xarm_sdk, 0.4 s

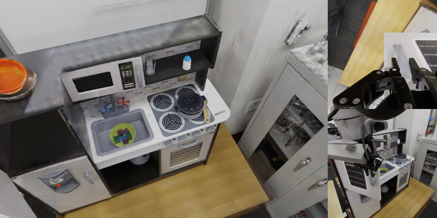R 484 328 287, 9 -20 -98, 91 42 0, 21. Camera 224 -4 867, 57 -23 -79, -38 -92 -1
arm.set_servo_cartesian([483.6, 327.8, 287.1, 180.0, 12.5, 115.1])
arm.set_gripper_position(200)

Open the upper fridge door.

arm.set_servo_cartesian([471.0, 389.5, 287.1, 180.3, 12.9, 100.5])
arm.set_gripper_position(1)
